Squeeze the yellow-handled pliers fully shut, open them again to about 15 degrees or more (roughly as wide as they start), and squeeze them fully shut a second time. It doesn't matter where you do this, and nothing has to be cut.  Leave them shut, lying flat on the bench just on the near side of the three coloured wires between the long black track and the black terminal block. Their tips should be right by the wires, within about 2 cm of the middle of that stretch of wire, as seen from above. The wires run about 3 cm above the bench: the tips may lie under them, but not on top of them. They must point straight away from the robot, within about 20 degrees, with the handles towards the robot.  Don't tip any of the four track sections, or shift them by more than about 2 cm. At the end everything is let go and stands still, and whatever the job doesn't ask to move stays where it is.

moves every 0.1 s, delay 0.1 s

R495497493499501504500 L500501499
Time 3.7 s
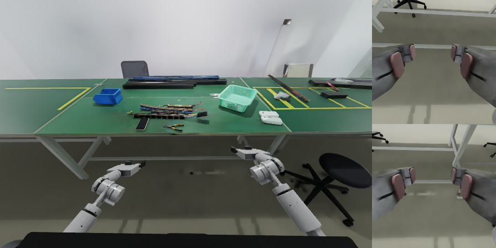C539 R609706421502566575600500497101e615651256 L400728403503569573600498498102e389654241 E500539

R492493486498503508500 L503504495
R486488476496506514500e515499492 L503505494498500500500
R481486469495507518500e518499489 L503505494
R480483465494507519500 L503504495
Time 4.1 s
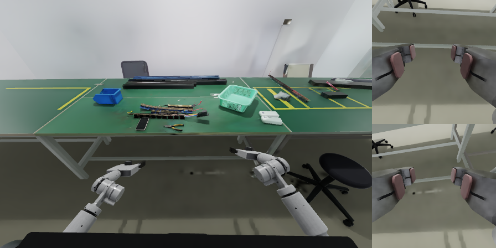C539 R603702413495569572598516491101e617651254 L399729403502569572600499498102e389654241 E500539

R477483461493509522500 L503505495
R475481462492509522500 L503505494498500499500
R474481462491509522500 L503505494
R472478465490510521500 L503504495
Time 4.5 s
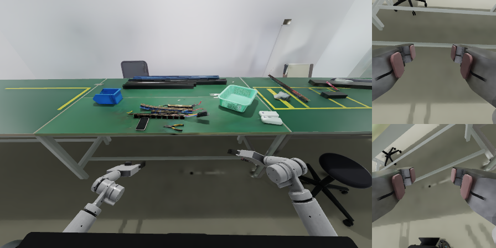C539 R592696396481573566586544475101e615652250 L399730402503570571600498498102e389654241 E500539

R470478466489510521500 L503504495
R467475471489510520500 L503505494498500500500
R467476473488510519500 L503505494
R463473478488510519500 L504504495
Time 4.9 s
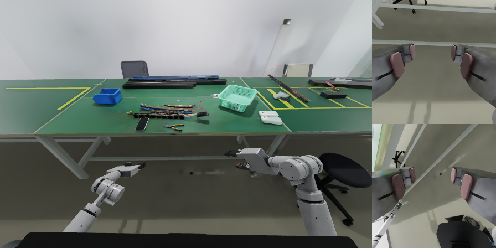C539 R578688381468576556564561454101e606652254 L399731401502571570600498498102e388654241 E500539

R461472481487510519500 L504504494
R459471487486510518500 L503505494498500499500e495500499
R458470492486510517500e483488534 L503505494e495499500
R457469499485510517500e488485537 L502505494
